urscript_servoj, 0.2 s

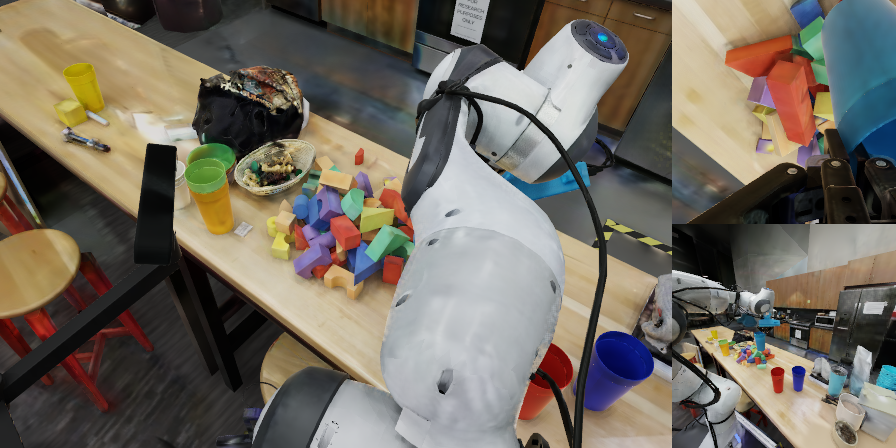R joints 5 -33 -6 -129 17 110 -50, 442 59 319, 23 32 -92, -72 69 6, 5. Camera -196 -18 871, 61 31 -73, 44 -90 -1
servoj([0.0913, -0.5684, -0.1062, -2.2462, 0.2994, 1.9233, -0.8715])
rq_move(239)

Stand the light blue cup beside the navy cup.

servoj([0.0153, -0.5797, -0.2277, -2.2784, 0.2316, 1.9269, -0.9703])
rq_move(255)
